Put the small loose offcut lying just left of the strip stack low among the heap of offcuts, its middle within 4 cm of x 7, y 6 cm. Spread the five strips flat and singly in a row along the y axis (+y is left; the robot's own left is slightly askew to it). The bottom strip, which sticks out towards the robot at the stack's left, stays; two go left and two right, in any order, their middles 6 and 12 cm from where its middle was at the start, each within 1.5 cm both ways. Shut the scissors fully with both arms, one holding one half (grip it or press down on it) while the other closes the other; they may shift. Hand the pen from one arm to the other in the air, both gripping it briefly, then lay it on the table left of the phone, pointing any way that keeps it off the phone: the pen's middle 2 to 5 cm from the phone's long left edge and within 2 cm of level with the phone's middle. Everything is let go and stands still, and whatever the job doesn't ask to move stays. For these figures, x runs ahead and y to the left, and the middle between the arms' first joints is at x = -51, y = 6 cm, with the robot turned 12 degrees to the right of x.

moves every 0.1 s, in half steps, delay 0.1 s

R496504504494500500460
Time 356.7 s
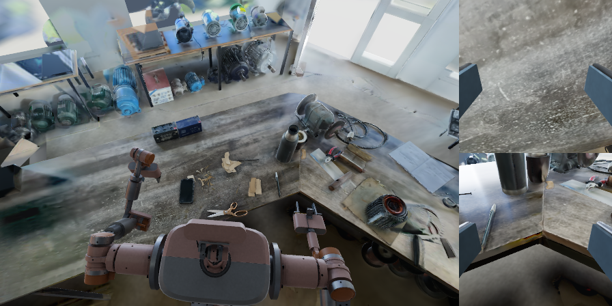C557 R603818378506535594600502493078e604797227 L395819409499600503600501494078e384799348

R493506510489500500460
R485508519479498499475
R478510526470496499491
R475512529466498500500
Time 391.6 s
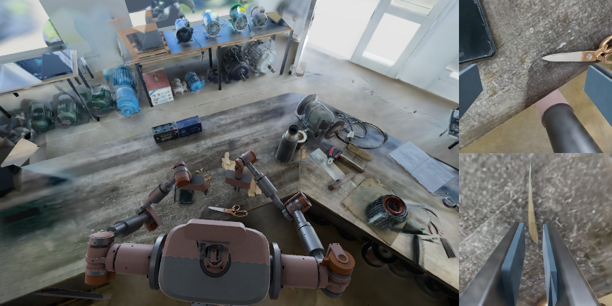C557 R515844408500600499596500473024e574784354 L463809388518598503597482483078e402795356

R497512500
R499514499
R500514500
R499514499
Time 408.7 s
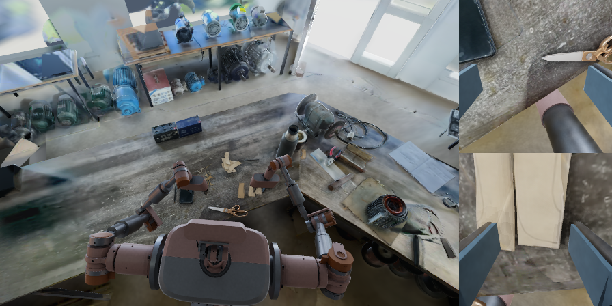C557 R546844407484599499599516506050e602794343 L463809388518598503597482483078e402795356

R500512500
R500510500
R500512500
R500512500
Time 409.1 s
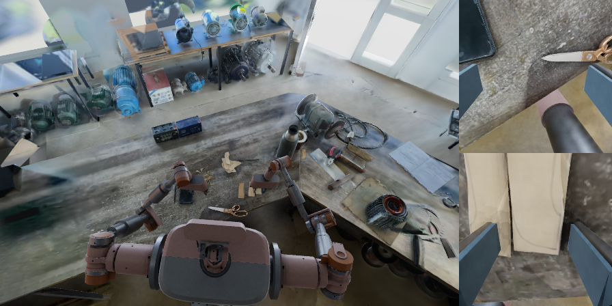C557 R546847407484599499599516506049e602795342 L463809388518598503597482483078e402795356

R500512500
R500510500
R501510499
R500500500
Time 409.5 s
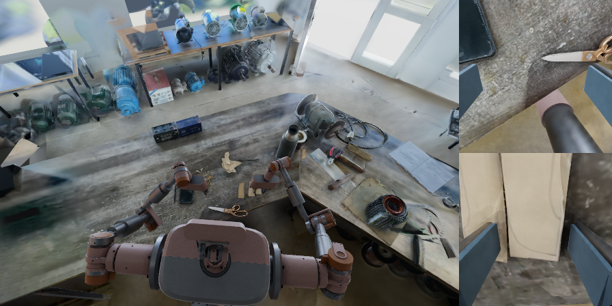C557 R546848407484599499599516506049e602795342 L463809388518598503597482483078e402795356

R500500500
R501502499
R501498499
R501498499
hold
R500500500500500500482
R500500500500500500482
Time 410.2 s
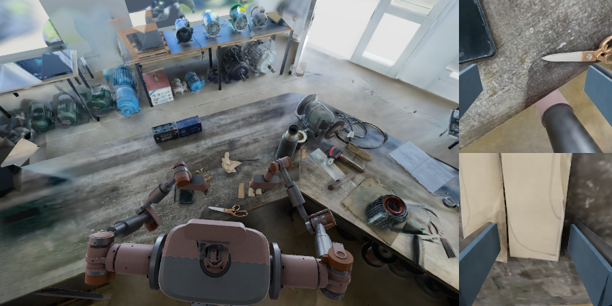C557 R546848407484599499599516506038e602795342 L463809388518598503597482483078e402795356

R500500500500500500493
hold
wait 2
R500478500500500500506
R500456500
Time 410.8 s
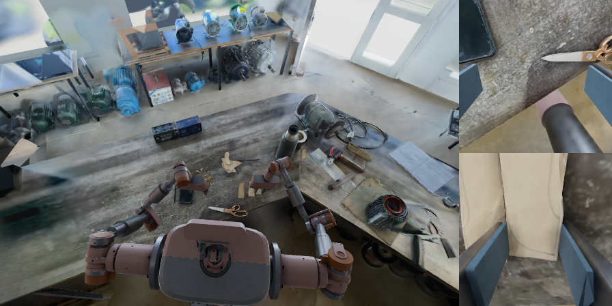C557 R547847406485599498599515506035e602795342 L463809388518598503597482483078e402795356

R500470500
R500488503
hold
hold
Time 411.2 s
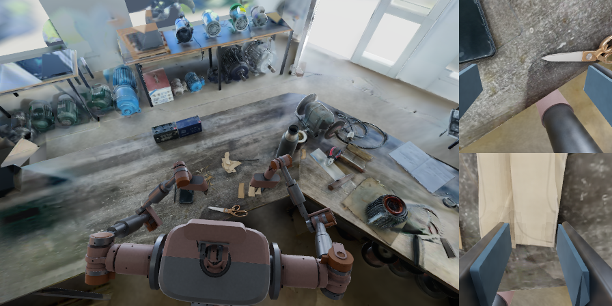C557 R546843407484599499599516506032e602794343 L463809388518598503597482483078e402795356

hold
R500504497500498500516
R499510496500496500516
R499510496500496500505
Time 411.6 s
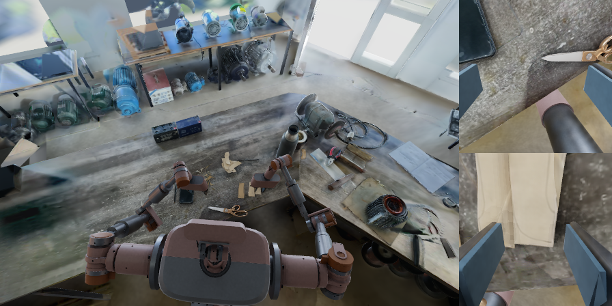C557 R547843407484599499599516507048e602794343 L463809388518598503597482483078e402795356

R500512497
R499514499
R500512500
R500510500
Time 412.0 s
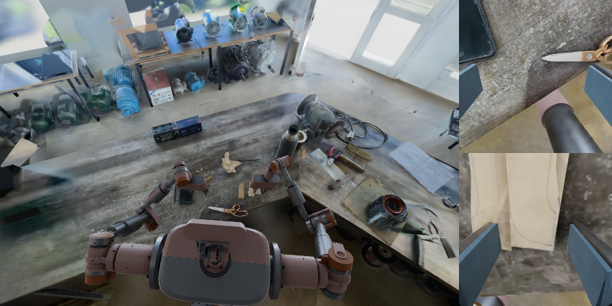C557 R546846406484599499598516508048e602795342 L463809388518598503597482483078e402795356

R500512500
R500512500
R500512500
R500510500
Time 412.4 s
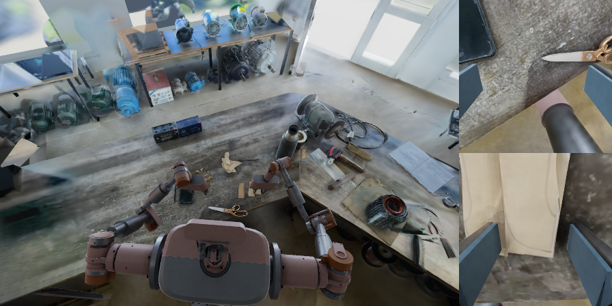C557 R546848406484599499598516508048e602795342 L463809388518598503597482483078e402795356

R499510499
R500500500
R500500500
R501502499
R500498500
R500496500
R501498499
hold
R500500500500500500483
R500500500500500500483
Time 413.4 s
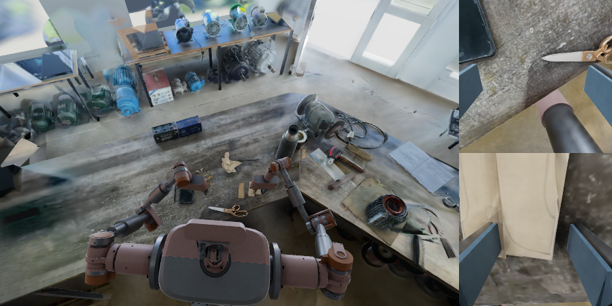C557 R547848406484599499598516508038e602796341 L463809388518598503597482483078e402795356

R500500500500500500493
hold
hold
hold
R500500500500500500506
hold
R500502500
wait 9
R500478500
R500456500
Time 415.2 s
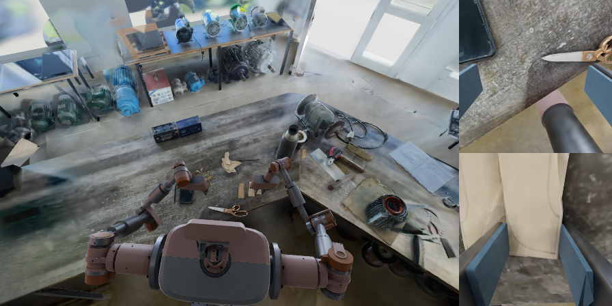C557 R547847406485599498598515508035e602795342 L463809388518598503597482483078e402795356

R499470499
R500488503
hold
hold
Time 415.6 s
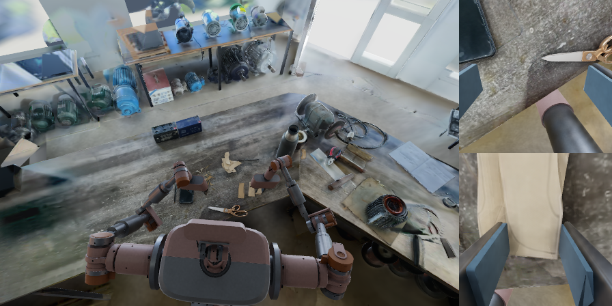C557 R546843406484599499598516508035e603794343 L463809388518598503597482483078e402795356

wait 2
R524500501500504494500
R548502502500506489500
R567502503501508484500
R572504503501510484500
R567504503501510484500
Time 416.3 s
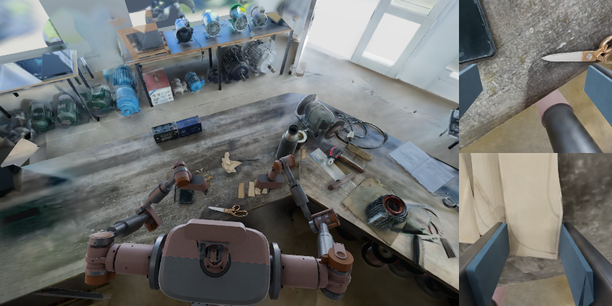C557 R558844406493600499600507503035e607794342 L463809388518598503597482483078e402795356

R548516502500506489500
R533526501500504492500
R518520501
R507512501
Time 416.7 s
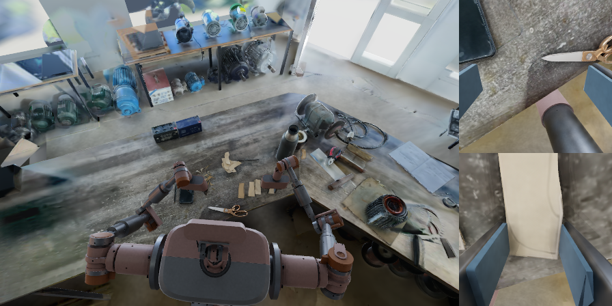C557 R566847407500600500600500499035e610794342 L463809388518598503597482483078e402795356

R501514501
R500510500500500500514
R499504499500500500508
hold
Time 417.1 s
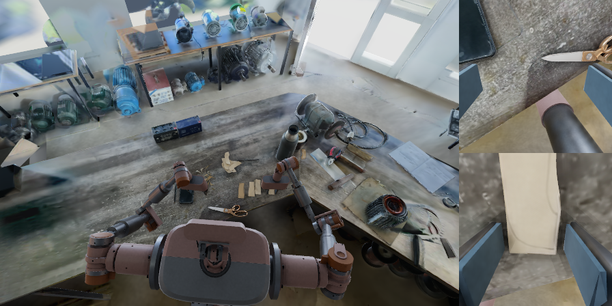C557 R566848407500600499600500499045e610794341 L463809388518598503597482483078e402795356

hold
hold
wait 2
R500482500
R500464500
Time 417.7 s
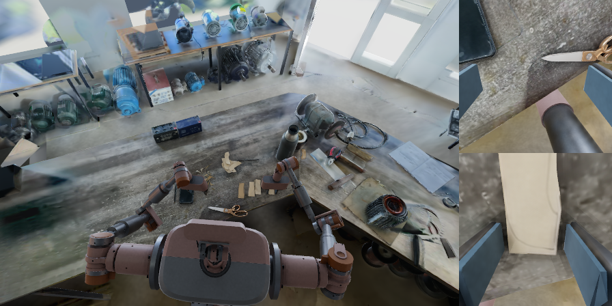C557 R566848406500600499600500499044e610794341 L463809388518598503597482483078e402795356

R500466500500500500511
R500474503501500501511
R500488503
R501496501
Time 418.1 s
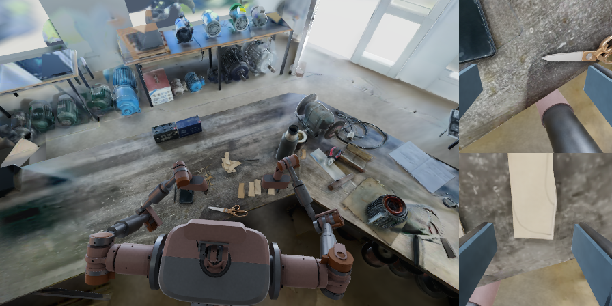C557 R566843406500600500600500499054e610793342 L463809388518598503597482483078e402795356

hold
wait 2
R462502505500498506500e479500507
R390506513500494517500e439502516
R371506512499492518500e430500518
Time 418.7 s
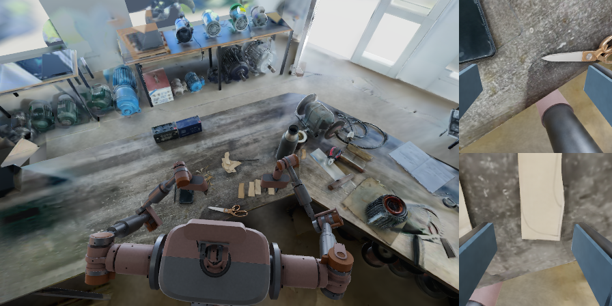C557 R553844408493600500600507501054e606793343 L463809388518598503597482483078e402795356

R427502504499496510500e458500509
R480500500
hold
hold
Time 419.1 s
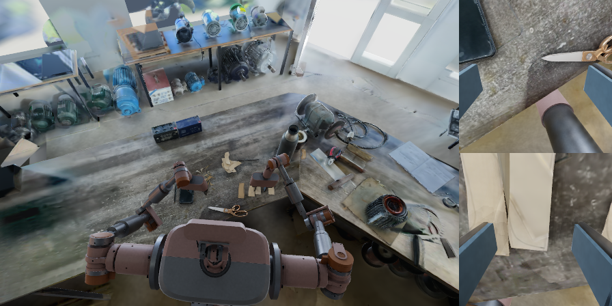C557 R548844408490600499600510502054e600793345 L463809388518598503597482483078e402795356

hold
R496504501500502500494
R492508500500504500494
R490508499500504500500
R493510499
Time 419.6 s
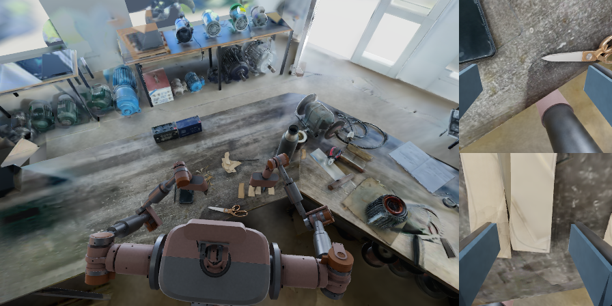C557 R547844409491600500600509500050e599793345 L463809388518598503597482483078e402795356

R497514500
R497510500500502500500
R499510499
R500514500
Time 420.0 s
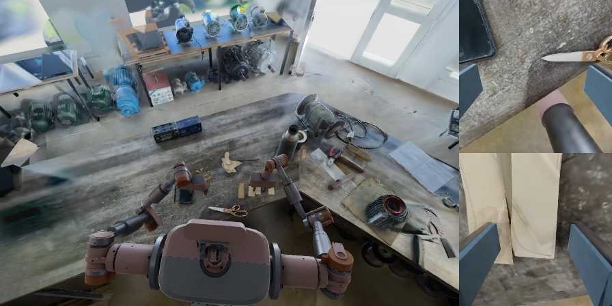C557 R546847409490600500600510499050e599794344 L463809388518598503597482483078e402795356

R500514500
R500512500
R500510500
R499510499
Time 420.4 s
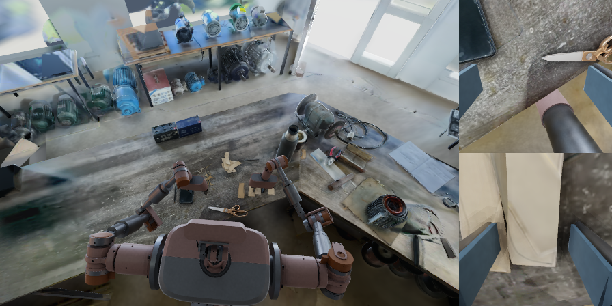C557 R546848409490600500600510499050e599794344 L463809388518598503597482483078e402795356

R500500500
R500500500
R500502497
R500498500
R500498500
hold
R501500499500500500482
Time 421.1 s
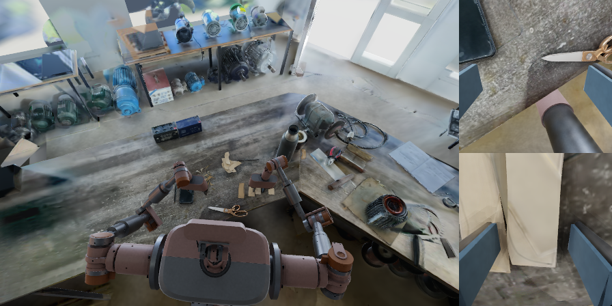C557 R546848409490600500600510499050e599794344 L463809388518598503597482483078e402795356

R500500500500500500482
R500500500500500500493
hold
hold
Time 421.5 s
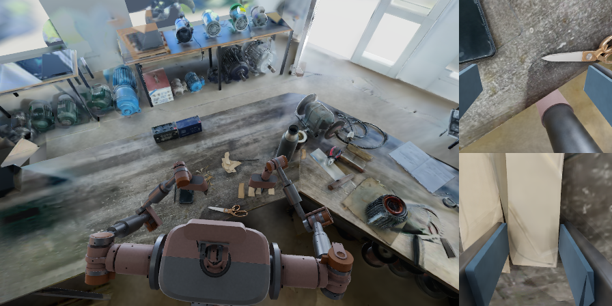C557 R546848409490600500600510499036e599794344 L463809388518598503597482483078e402795356

hold
R499500499500500500506
R499502499
hold
R500502500
R500500500
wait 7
R500478500
R500456500
R500470500
R500488503
hold
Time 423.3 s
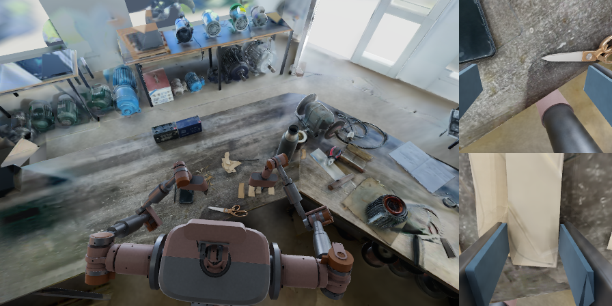C557 R546843408490600500600510499036e598793345 L463809388518598503597482483078e402795356

hold
R479500496
R457500492500500497500
R439500488500498494500
R429500487500496494500
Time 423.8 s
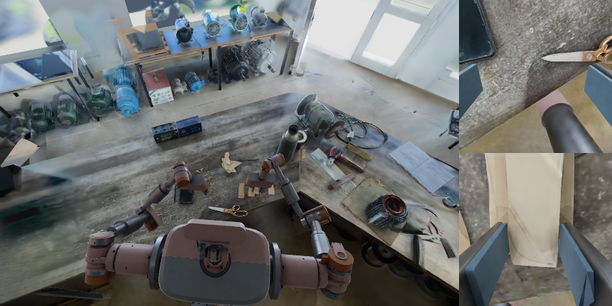C557 R539844407492600500600508498036e594793345 L463809388518598503597482483078e402795356

R433500488
R432500487500498497500
R431500485501498496500
R431500485501496496500
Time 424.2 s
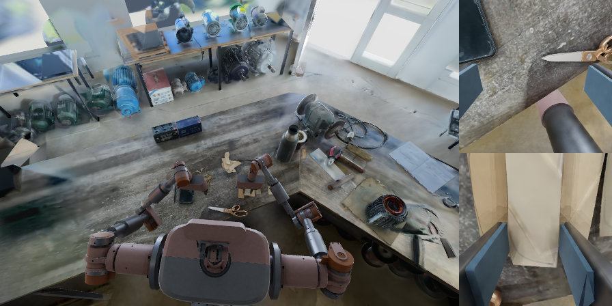C557 R526844404495600499600505500036e583792347 L463809388518598503597482483078e402795356

R432500487500498494500
R429500487
R432500487501498496500
R446514489
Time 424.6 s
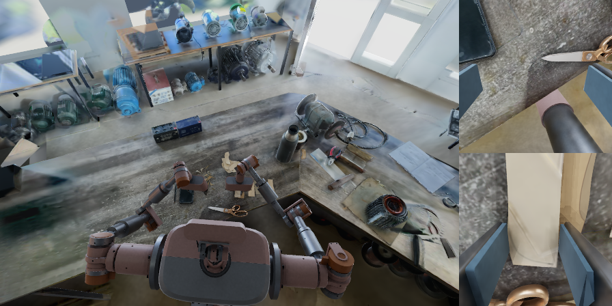C557 R512844401499600500600501500036e573789348 L463809388518598503597482483078e402795356

R459524491500496497500
R477518495e486490506
R490512499e500492508
R499514501
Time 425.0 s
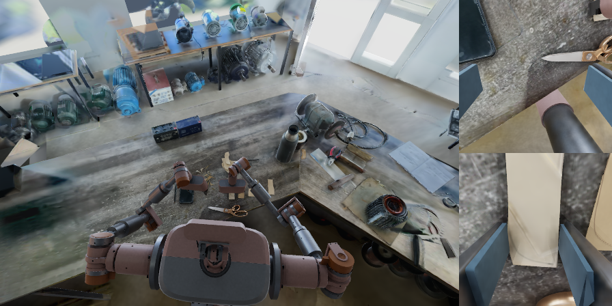C557 R506848400499600499600501502036e568788348 L463809388518598503597482483078e402795356

R500510500500500500514
R500504500500500500508
hold
hold
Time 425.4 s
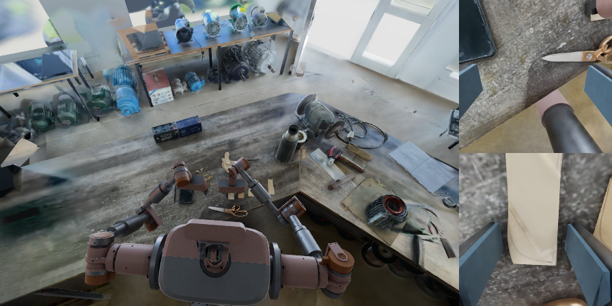C557 R506849401500600500600500502044e568788348 L463809388518598503597482483078e402795356

hold
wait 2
R500482500
R500464500
R500466500500500500460
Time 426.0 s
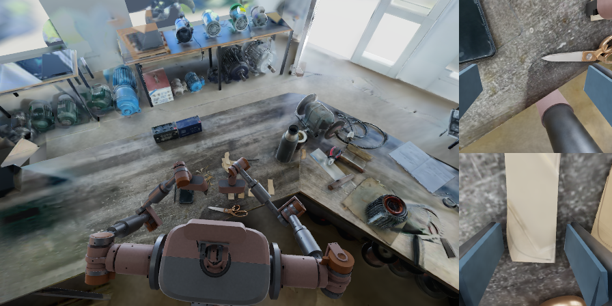C557 R507846400500600500600500502044e568787349 L463809388518598503597482483078e402795356

R500474503500500500460
R500488500500500500476
R500496500
hold
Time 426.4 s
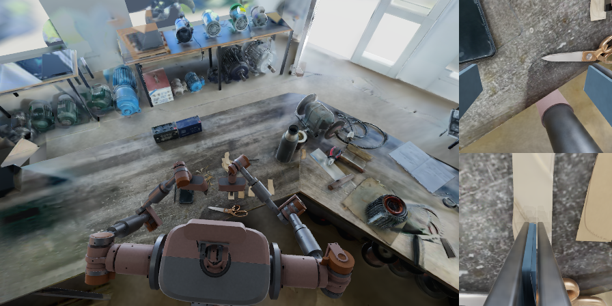C557 R507843401500600500600500502000e570786350 L463809388518598503597482483078e402795356

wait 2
R521504510499498501500e517504503
R577512533496494507500e564510506
R642516558496490513500e615516506
R683512567499488516500e643514500
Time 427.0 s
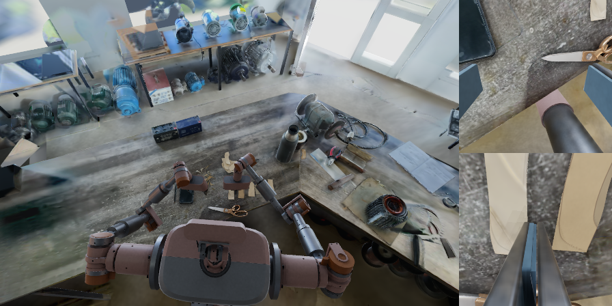C557 R525844408494600497599507510000e583787350 L463809388518598503597482483078e402795356

R679506557502490513500e637510491
R625500538503496508500e593504490
R557500516e540502494
R513500504
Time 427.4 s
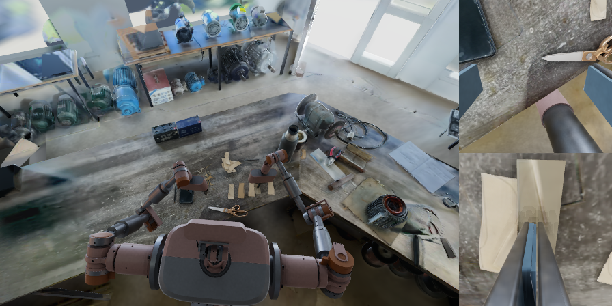C557 R546845415489599498599511513000e599789350 L463809388518598503597482483078e402795356

hold
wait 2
R497504497500504500500
R494510494500508500500
R497510494
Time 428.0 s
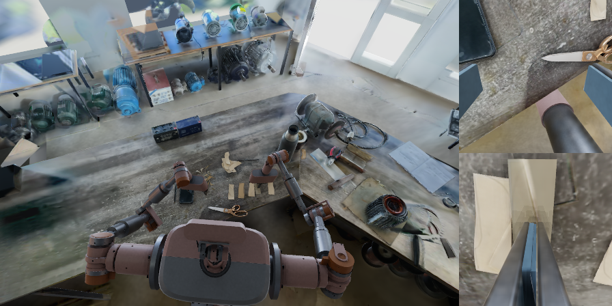C557 R546846414489599499599512510000e599789349 L463809388518598503597482483078e402795356

R500510497
R500512500
R500510500
R500510500
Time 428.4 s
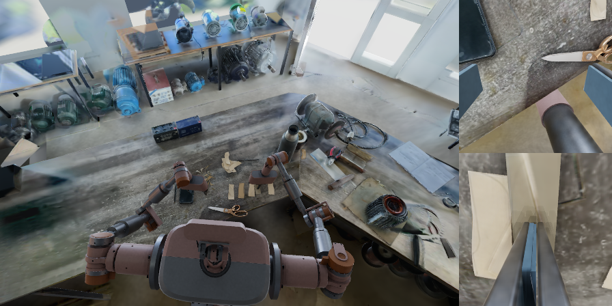C557 R546847414488599499599512510000e599790348 L463809388518598503597482483078e402795356

R500510500
R501510499e490510493
R500510500e489510492
R500500500
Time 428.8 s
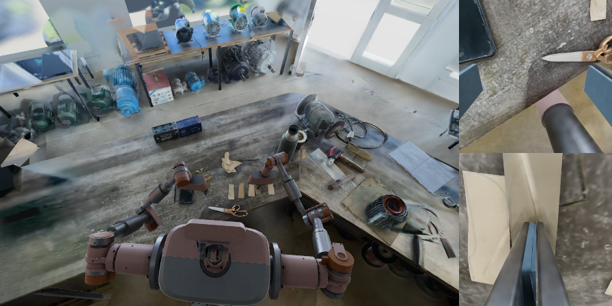C557 R545848414488599499599512510000e598791347 L463809388518598503597482483078e402795356

R500500500
R501502499
R501498499
hold
R506502497
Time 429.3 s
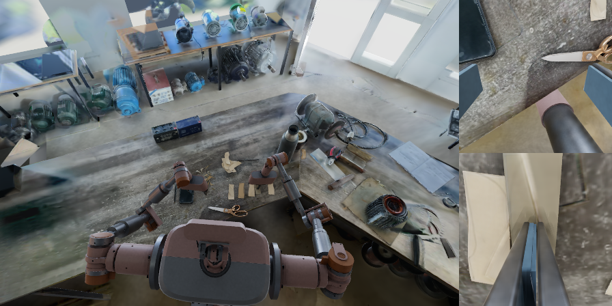C557 R545848414488599499599512510000e598791347 L463809388518598503597482483078e402795356

R511504497
R518504498
R521504498
R523504497
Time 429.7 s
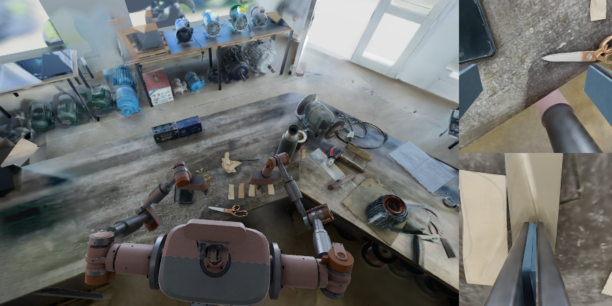C557 R547848414487599500599513510000e599792346 L463809388518598503597482483078e402795356

R514502497
R514502497
R517504497
R518504496
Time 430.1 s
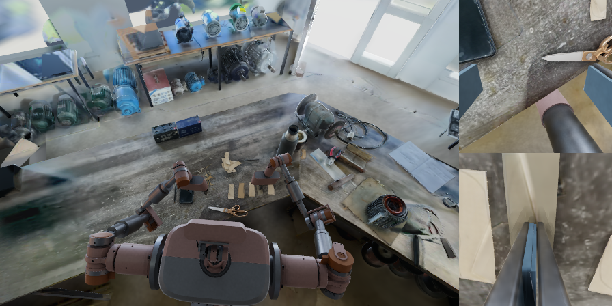C557 R550848414487599500599513510000e601792346 L463809388518598503597482483078e402795356

R517502497
R513502498
R507502498
R504502499
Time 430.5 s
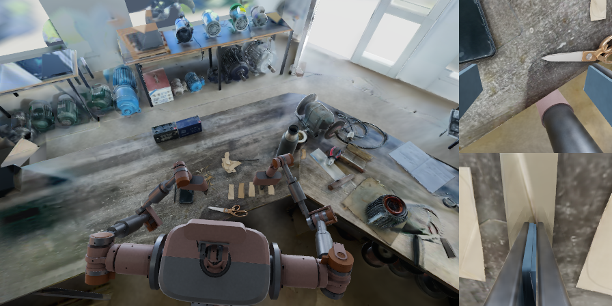C557 R552848413487599500599513510000e603792345 L463809388518598503597482483078e402795356

R504502499
R504502499
hold
R503502497
R501502499
hold
R501478499
R500454497
R486432492508502497540
R473418485517502494540
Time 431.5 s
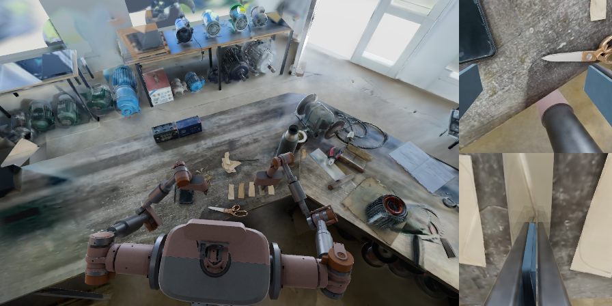C557 R552842411490599500599510509016e603792346 L463809388518598503597482483078e402795356

R467414479521500493540
R463414478521502493539
R463414478520502494527
R462414476521500493506
